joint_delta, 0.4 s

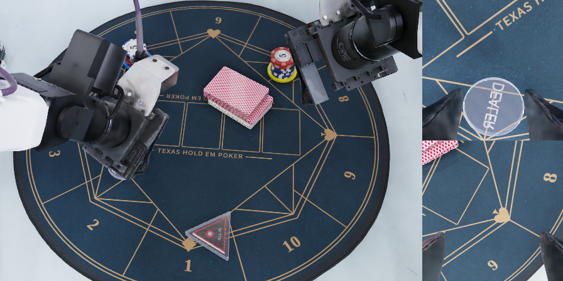R joints 23 103 78 -33 -3 -5, 392 -135 112, 47 26 -84, 48 -88 -1, 76. L joints -25 90 47 -14 6 11, 306 151 47, 45 -33 -83, -60 -80 -1, 49. Camera -127 16 731, 56 2 -83, 4 -100 0

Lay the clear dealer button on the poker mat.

R547609646456467448506 L611462512480501496458
